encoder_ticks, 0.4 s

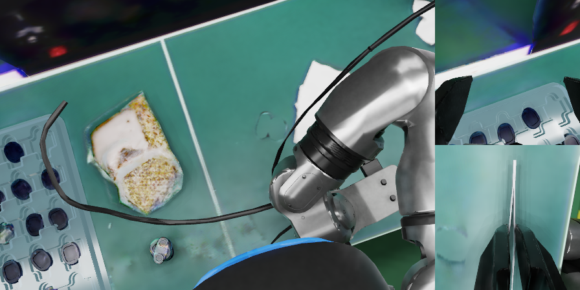R joints -99 -33 112 -36 -37 -70 68, 109 -153 12, 5 -43 -90, -99 -14 1, 6. L joints -39 60 13 4 -19 66 -46, 359 279 108, 73 -30 -61, -36 -93 3, 82. Camera 114 28 661, 20 -7 -98, -32 -95 0
917,1673,3319,1634,1630,1249,2820,6,1600,2735,2194,2091,1833,2802,1520,82

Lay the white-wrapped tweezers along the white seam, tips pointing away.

849,1650,3293,1620,1697,1247,2803,0,1600,2735,2194,2091,1833,2802,1520,82
